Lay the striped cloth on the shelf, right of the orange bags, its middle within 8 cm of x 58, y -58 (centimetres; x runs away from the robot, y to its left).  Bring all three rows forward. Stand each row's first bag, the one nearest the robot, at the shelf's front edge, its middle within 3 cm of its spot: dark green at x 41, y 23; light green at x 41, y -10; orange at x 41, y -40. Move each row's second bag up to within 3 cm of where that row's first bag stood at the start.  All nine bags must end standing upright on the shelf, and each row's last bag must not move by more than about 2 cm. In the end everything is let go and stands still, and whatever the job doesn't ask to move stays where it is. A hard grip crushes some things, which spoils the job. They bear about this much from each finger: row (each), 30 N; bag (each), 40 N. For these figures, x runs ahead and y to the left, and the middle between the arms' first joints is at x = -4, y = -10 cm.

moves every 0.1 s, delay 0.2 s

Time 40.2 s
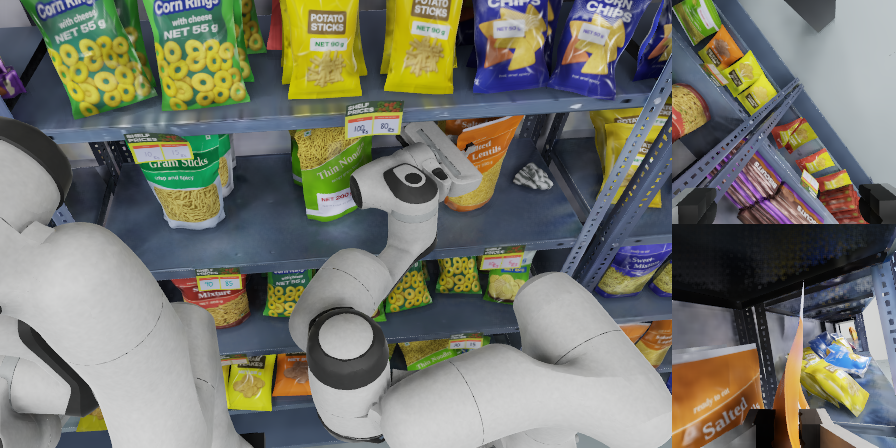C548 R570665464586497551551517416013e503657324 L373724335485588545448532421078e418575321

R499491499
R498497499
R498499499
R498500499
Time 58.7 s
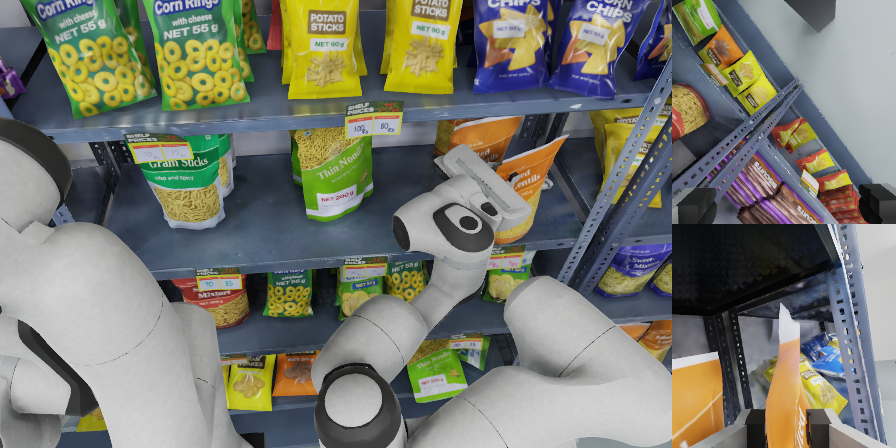C548 R587665441582497557557517419021e507661306 L373724335485588545448532421078e418575321

R495501500500502499494
R495501501500502499495
R496501500500501499495
R497501500500500500495
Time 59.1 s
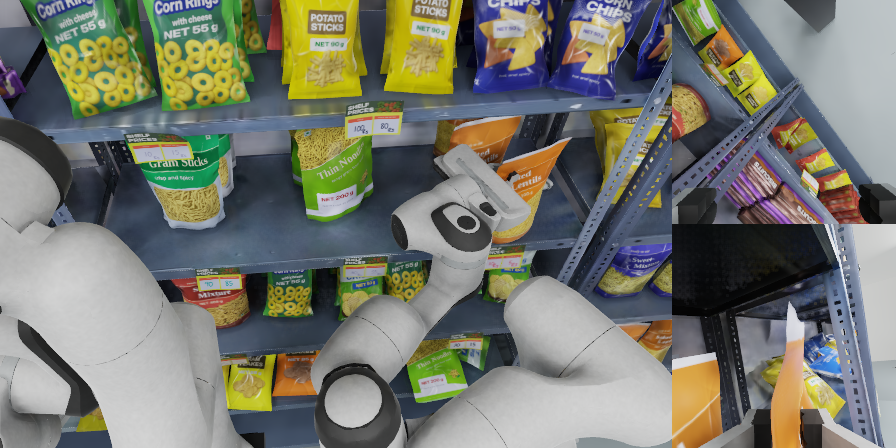C548 R587665441583497555555517418014e507662306 L373724335485588545448532421078e418575321

R498500500500500500495
R499500500500500500507
hold
hold
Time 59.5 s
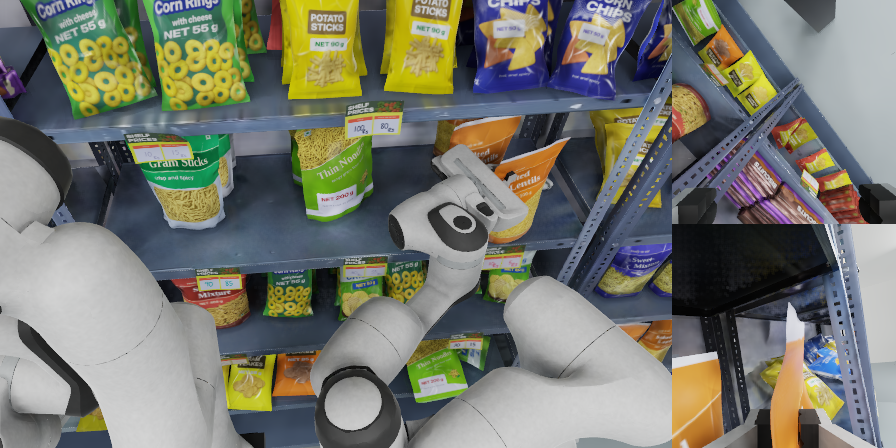C548 R586665441584496555554517418012e507662305 L373724335485588545448532421078e418575321

R499493500
R499486500
R499486500
R500487500
R502491499
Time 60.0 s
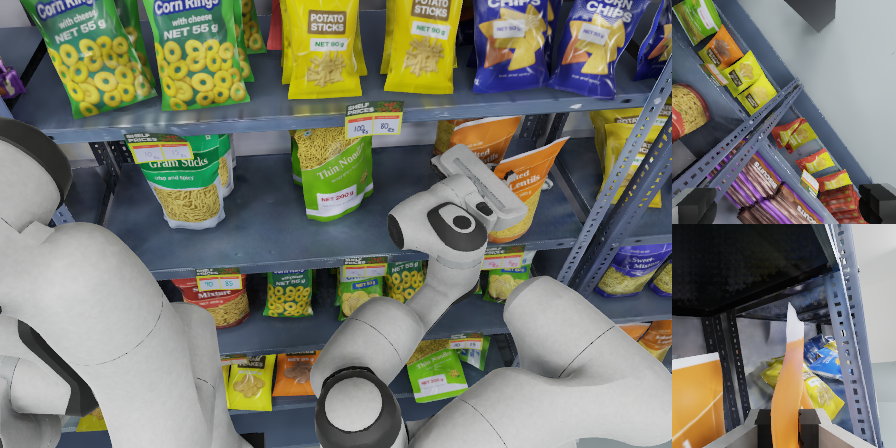C548 R585664441583496555555517418012e507662305 L373724335485588545448532421078e418575321

R503493499
R503495499
R503497499
R503499499
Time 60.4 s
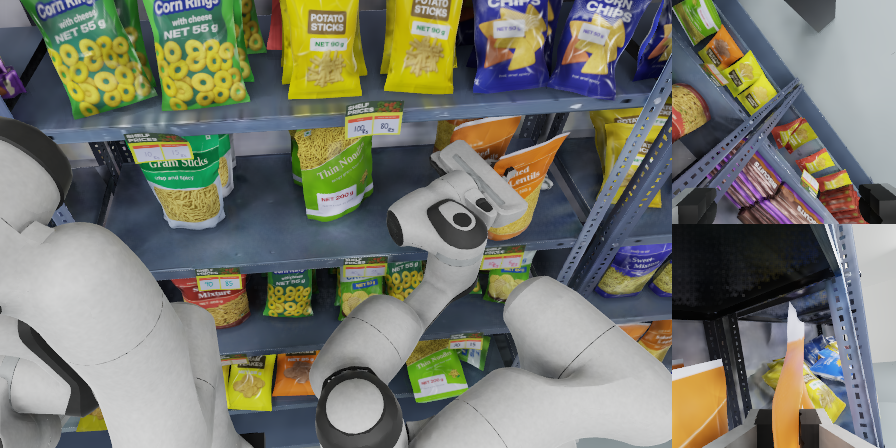C548 R585662441583496555555517418012e507662305 L373724335485588545448532421078e418575321

R503500499
R503500499
R503500499
R502500499
hold
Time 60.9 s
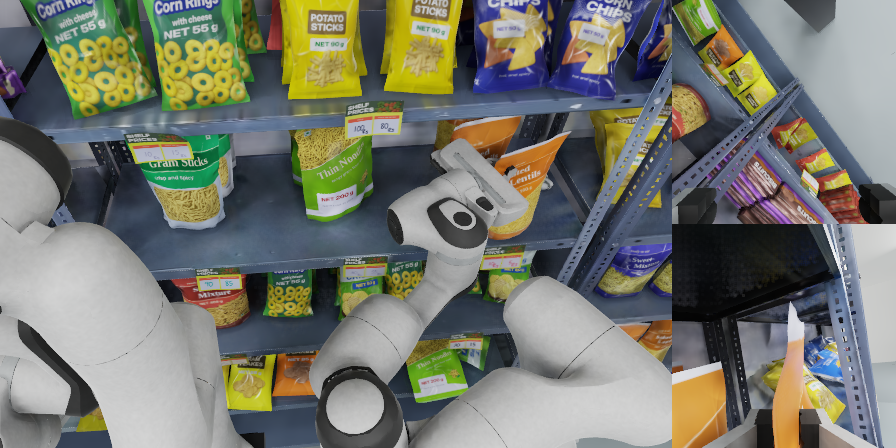C548 R585662441584496555554517418012e507662305 L373724335485588545448532421078e418575321

hold
hold
hold
R497499501
R494498501
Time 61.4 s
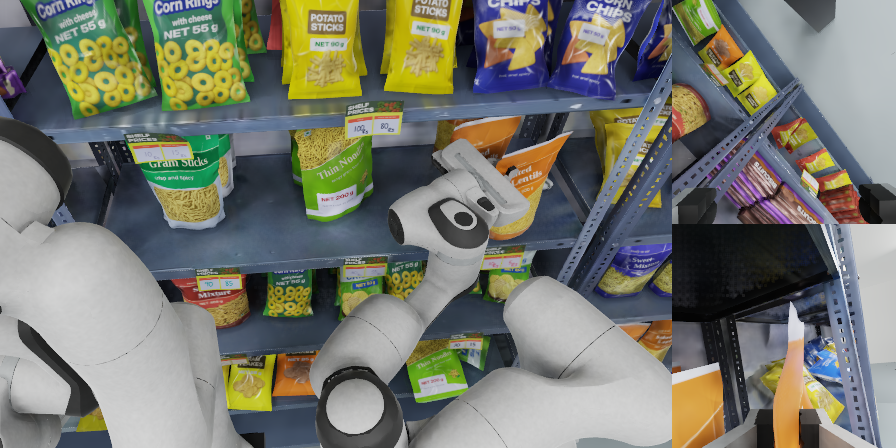C548 R586661441584496554554517418012e507662305 L373724335485588545448532421078e418575321

R483497501501503501500
R472497502501505501500
R460499504500508501500e502487489
R451500507500508501500e501485492
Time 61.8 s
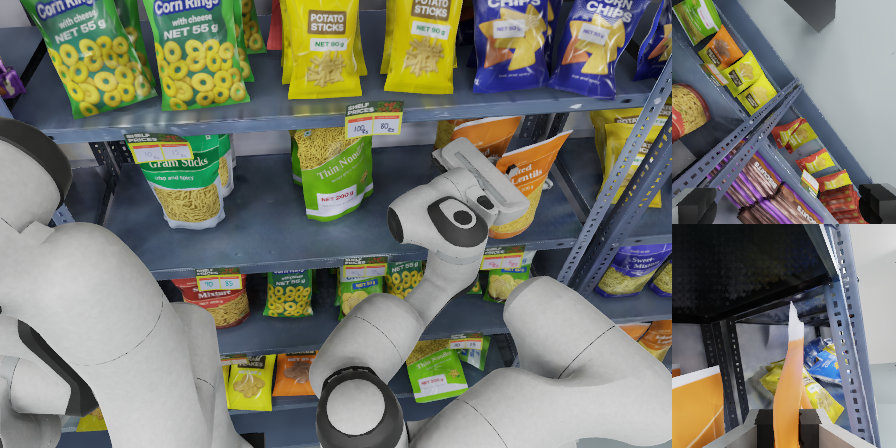C548 R585660441585496553553517417012e507661304 L373724335485588545448532421078e418575321

R456505507500507502500
R464510507501505503500
R477516505501503503500
R486520503501502502500e498487503
